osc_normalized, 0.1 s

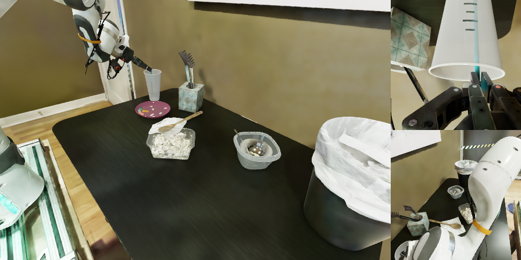R 655 490 187, 78 -21 -59, 22 97 -5, 9. Camera 137 -496 519, 56 61 -56, 76 -65 5

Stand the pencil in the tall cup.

[-0.004, -0.008, 0.010, 0.000, 0.000, 0.000, 0.57]
